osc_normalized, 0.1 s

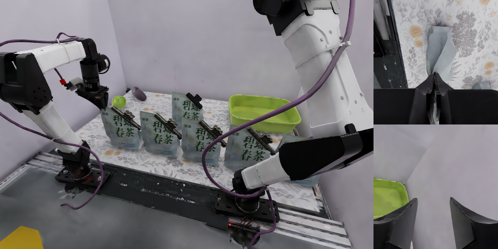R 232 -340 567, 93 -37 10, -35 -74 57, 48. L 209 298 193, -1 18 -98, 100 0 -1, 1. Camera -365 -186 576, 80 17 -57, 20 -98 -1

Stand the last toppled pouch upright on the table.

[0.000, 0.000, 0.000, 0.000, 0.000, 0.000, -0.02, 0.001, -0.004, -0.012, 0.000, 0.000, 0.000, 1.00]
